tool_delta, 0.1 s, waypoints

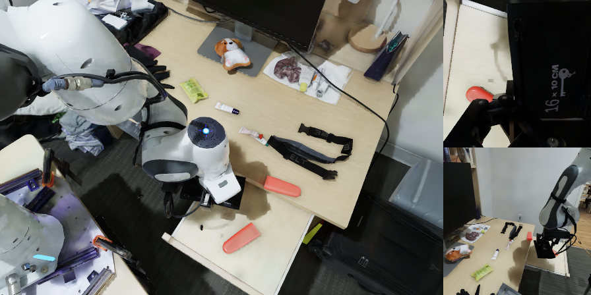R -24 874 301, 1 100 0, 23 0 97, 67. Camera 931, 0 89 45, 100 0 0

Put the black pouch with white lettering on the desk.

R485565480500501515460
